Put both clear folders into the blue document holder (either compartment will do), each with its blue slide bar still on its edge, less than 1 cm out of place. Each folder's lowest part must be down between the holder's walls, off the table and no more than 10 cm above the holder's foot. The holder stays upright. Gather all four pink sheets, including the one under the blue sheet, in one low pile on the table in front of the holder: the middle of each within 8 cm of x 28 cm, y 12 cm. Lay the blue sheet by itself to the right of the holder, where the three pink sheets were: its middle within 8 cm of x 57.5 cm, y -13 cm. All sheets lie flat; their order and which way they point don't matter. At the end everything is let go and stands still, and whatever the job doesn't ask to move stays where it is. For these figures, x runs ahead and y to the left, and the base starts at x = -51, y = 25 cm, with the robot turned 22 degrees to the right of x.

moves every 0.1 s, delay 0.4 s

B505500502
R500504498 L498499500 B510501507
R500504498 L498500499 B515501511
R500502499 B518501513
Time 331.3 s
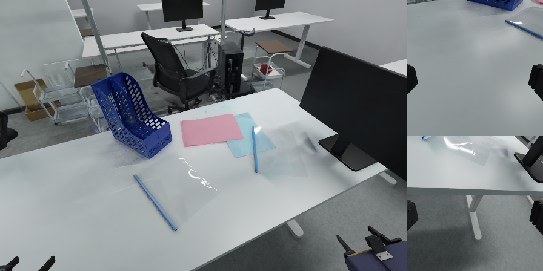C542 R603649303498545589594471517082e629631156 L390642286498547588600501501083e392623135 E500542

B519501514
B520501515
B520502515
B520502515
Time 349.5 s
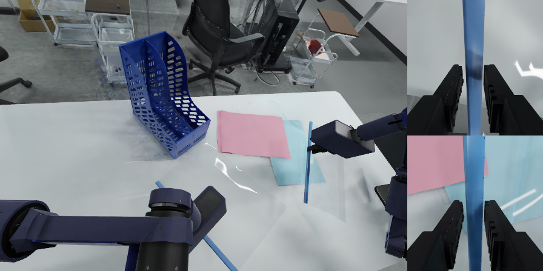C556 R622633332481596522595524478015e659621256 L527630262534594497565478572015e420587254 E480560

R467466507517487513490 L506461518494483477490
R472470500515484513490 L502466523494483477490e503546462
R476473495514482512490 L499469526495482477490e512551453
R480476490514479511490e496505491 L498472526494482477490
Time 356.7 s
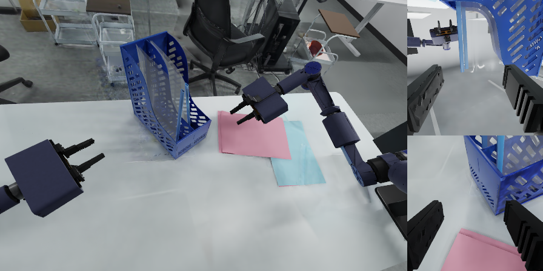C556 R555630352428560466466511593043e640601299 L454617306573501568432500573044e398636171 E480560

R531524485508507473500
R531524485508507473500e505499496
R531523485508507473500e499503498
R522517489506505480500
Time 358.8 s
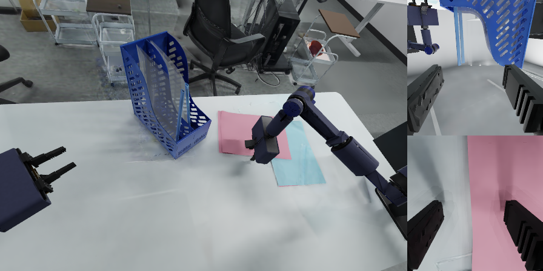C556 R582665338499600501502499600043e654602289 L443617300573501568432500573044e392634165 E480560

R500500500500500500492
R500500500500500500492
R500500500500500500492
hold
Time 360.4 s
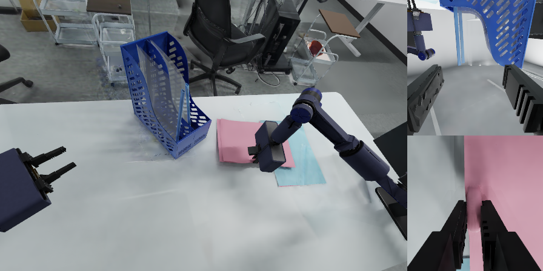C556 R581658325499600501500499600008e658600286 L443617300573501568432500573044e392634165 E480560

R486501443500494500492
R474501451500495500492e473532488
R466501458499496501492
R453501466
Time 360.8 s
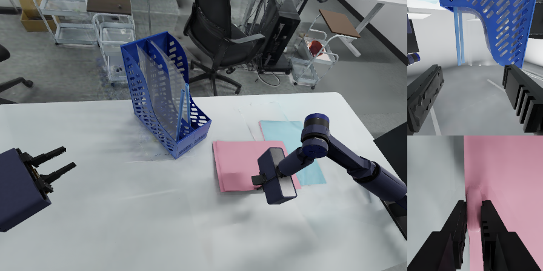C556 R580656299499600501491499600008e662602280 L443617300573501568432500573044e392634165 E480560

R445501472
R439501477
R436501479
R436502479e430513502
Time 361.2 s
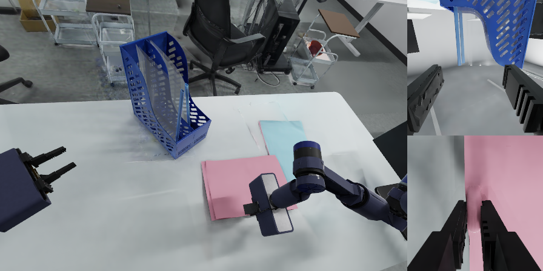C556 R569657279499600500485500599008e651613276 L443617300573501568432500573044e392634165 E480560

R437502480e434507502
R449506484
R459510486
R475510491
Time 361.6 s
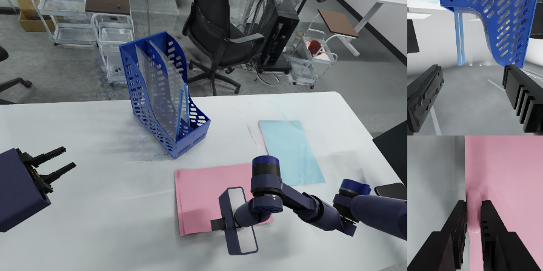C556 R544658268499600500485500599008e622625273 L443617300573501568432500573044e392634165 E480560

R484508495
R493504498500500500532e495497505
R498501499500500500532e498497506
R500500501501499500523
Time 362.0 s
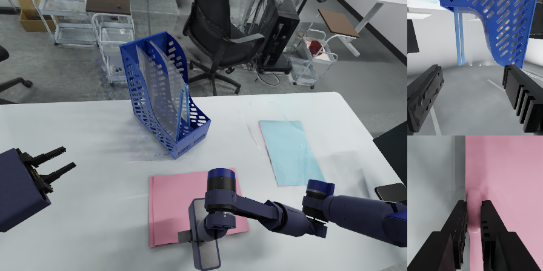C556 R525661262499600500484500599008e603627272 L443617300573501568432500573044e392634165 E480560

R500500500500500500506
hold
hold
hold
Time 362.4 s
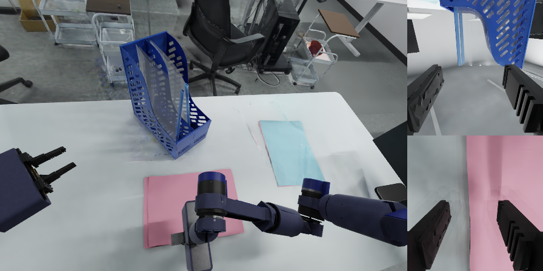C556 R522663261499600500484500599036e600627272 L443617300573501568432500573044e392634165 E480560

hold
hold
hold
hold
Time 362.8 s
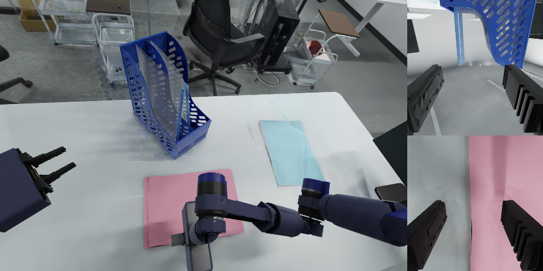C556 R522663261499600500484500599039e601627273 L443617300573501568432500573044e392634165 E480560

R501490502
R503480504
R521479513
R538482520
R551491524e552486523
R557498526e565481522
R559501528
R559501527501501499500
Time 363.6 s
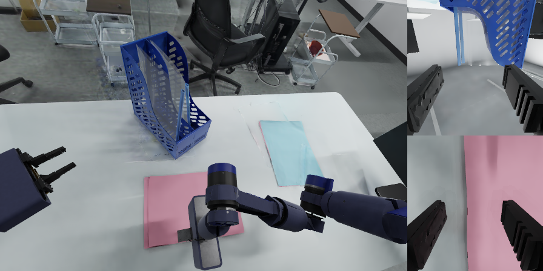C556 R528656264499600500484500599039e605625276 L443617300573501568432500573044e392634165 E480560

R560501526
R560500526500502500500
R560500526
R560500526
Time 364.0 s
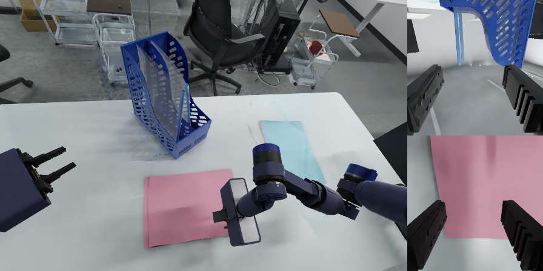C556 R551654276499600500484499599039e630617283 L443617300573501568432500573044e392634165 E480560

R560500526
R561500526
R561500526500502499500
R561500526
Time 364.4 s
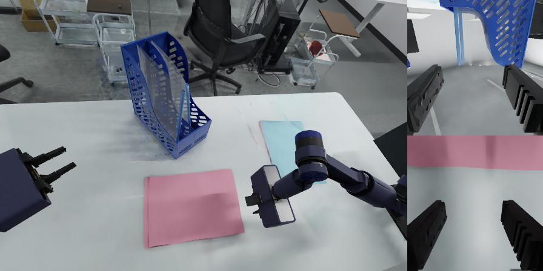C556 R575654287499600500485499599039e660601282 L443617300573501568432500573044e392634165 E480560

R561500526
R561500526
R560500525
R560499524500502499500
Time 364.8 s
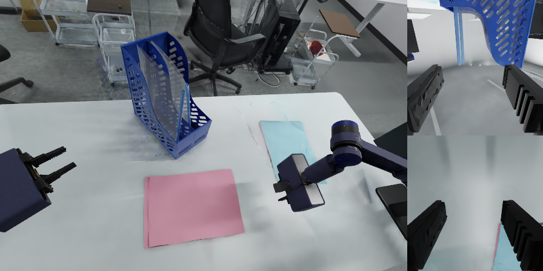C556 R600654298498600500486499599039e683573276 L443617300573501568432500573044e392634165 E480560

R545499518
R530499512
R513500505
R504500502
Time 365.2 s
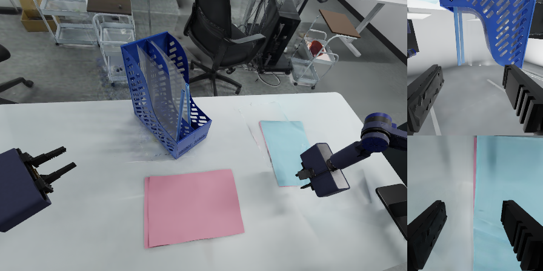C556 R624654310499600501486499599039e692545271 L443617300573501568432500573044e392634165 E480560

hold
hold
hold
R498506495500502500500
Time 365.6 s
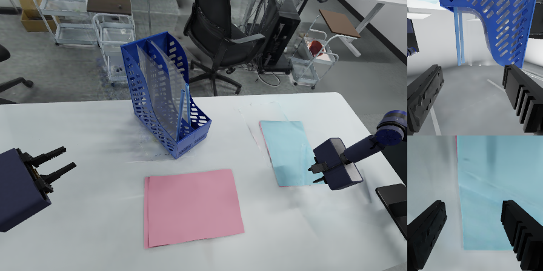C556 R635654315500600501487499599039e693535269 L443617300573501568432500573044e392634165 E480560

R497512490500503500500
R497520491500503500500
R497525493
R498520496
R499512498
R500506500500500500460
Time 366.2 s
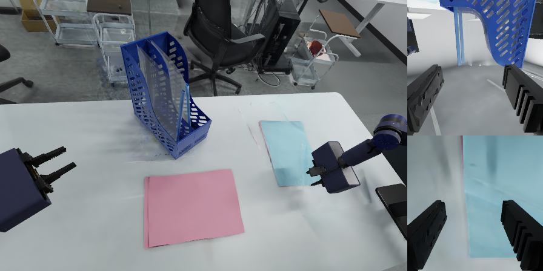C556 R634657312499600501491499600039e693537269 L443617300573501568432500573044e392634165 E480560

R500502500500501500460
R500500500500500500473
R500500500500500500490
hold
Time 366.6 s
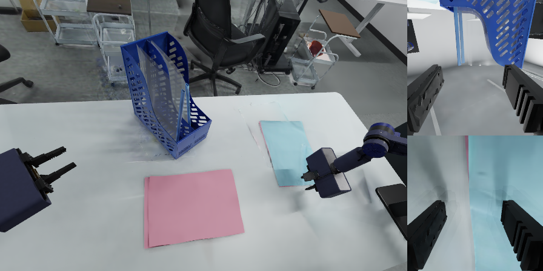C556 R633664311499600501491499600033e693542270 L443617300573501568432500573044e392634165 E480560

hold
hold
hold
hold
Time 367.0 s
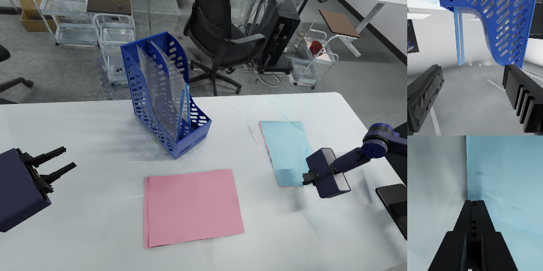C556 R633665311499600501492499600000e693543270 L443617300573501568432500573044e392634165 E480560

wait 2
R499499500500500500522
R500498500500500500522
R500501500500500500514
R500503500
R500502500500500500478
R500501500500500500478
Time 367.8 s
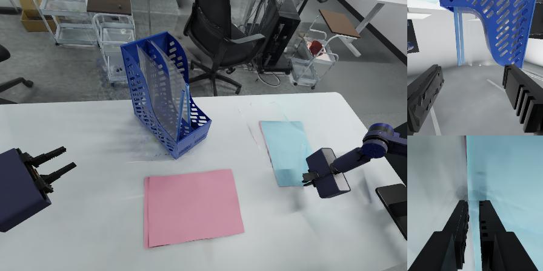C556 R633665311499600501492499600014e693543270 L443617300573501568432500573044e392634165 E480560

R500500500500500500490
hold
hold
hold
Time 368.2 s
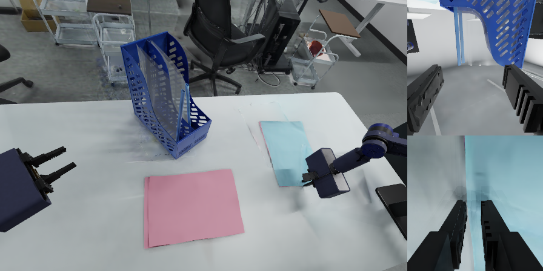C556 R633665311499600501492499600005e693543270 L443617300573501568432500573044e392634165 E480560

hold
hold
hold
hold
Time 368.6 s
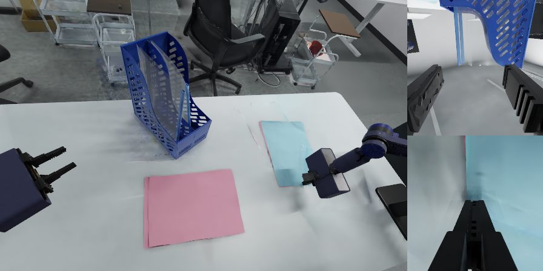C556 R633665311499600501492499600000e693543270 L443617300573501568432500573044e392634165 E480560

R500499500500500500522
R500498500500500500522
R500501500500500500514
R500504500
R500503500500500500478
R500501500500500500478
R500500500500500500490
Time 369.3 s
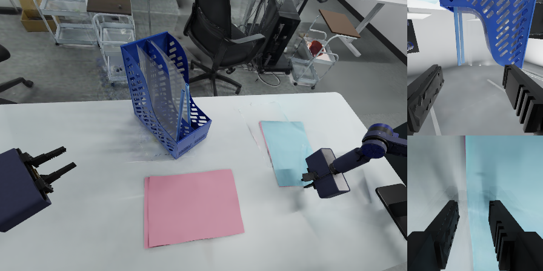C556 R633665311499600501492499600021e693543270 L443617300573501568432500573044e392634165 E480560

R500500500500500500492
R500500500500500500492
R500500500500500500492
hold
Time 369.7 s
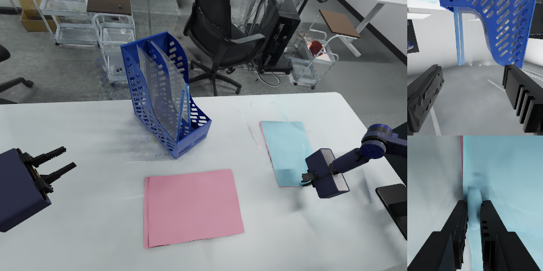C556 R633666311499600501492499600008e693544270 L443617300573501568432500573044e392634165 E480560

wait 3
R500498500500500500514
R500495500500500500514
R500499500500500500509
R500503500
R500502499500500500478
R500501500500500500478
R500500500500500500490
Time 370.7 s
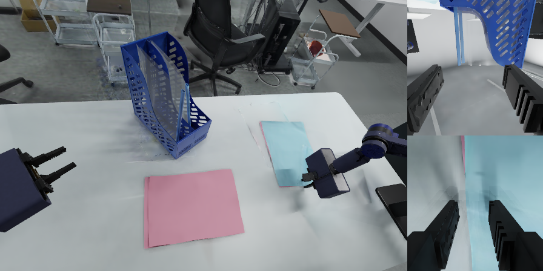C556 R633665311499600501492499600021e693543270 L443617300573501568432500573044e392634165 E480560

R500500500500500500493
R500500500500500500493
R500500500499500500493
hold
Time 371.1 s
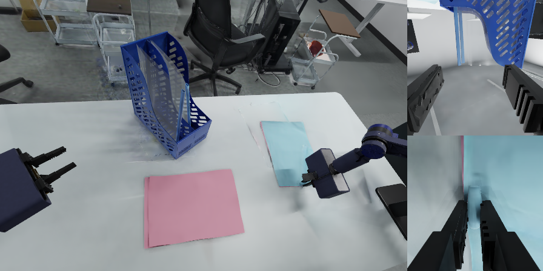C556 R633665311499600501492499600008e693543270 L443617300573501568432500573044e392634165 E480560

hold
hold
hold
R500498500500500500515
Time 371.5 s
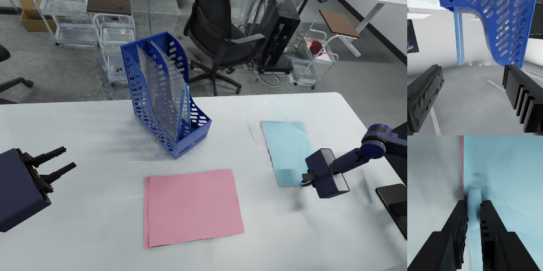C556 R633666311499600501492499600008e693544270 L443617300573501568432500573044e392634165 E480560

R500496500500500500515
R500499500500500500509
R500503500
R500503500500500500478
R500501500500500500478
R500500500500500500490
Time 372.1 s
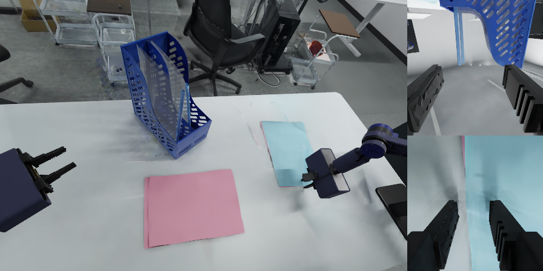C556 R633665311499600500492499600022e693543270 L443617300573501568432500573044e392634165 E480560

R500500500500500500493
R500500500500500500493
R500500500500500500493
hold
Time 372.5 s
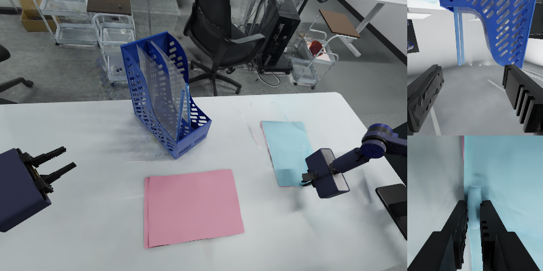C556 R633665311499600501492499600008e693544270 L443617300573501568432500573044e392634165 E480560

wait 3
R495496502
R490492504
R480486510
R472480513
R476483511
R484489508
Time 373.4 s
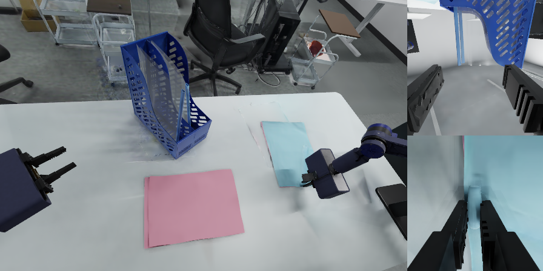C556 R632665311500600500492500600008e693545270 L443617300573501568432500573044e392634165 E480560

R493495504
R497499501
hold
hold
